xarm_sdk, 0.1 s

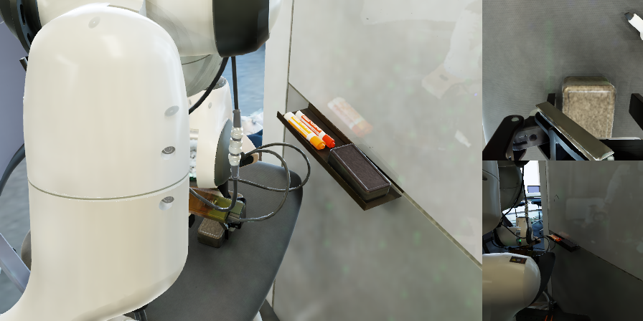R 461 133 -7, 1 2 -100, 1 100 2, 76. Camera -151 -167 765, 70 27 -66, 36 -93 0
arm.set_servo_cartesian([460.7, 133.3, -6.8, 179.0, 0.7, 179.3])
arm.set_gripper_position(734)

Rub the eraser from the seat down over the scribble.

arm.set_servo_cartesian([460.6, 129.0, -12.9, 179.4, 0.8, 179.1])
arm.set_gripper_position(736)
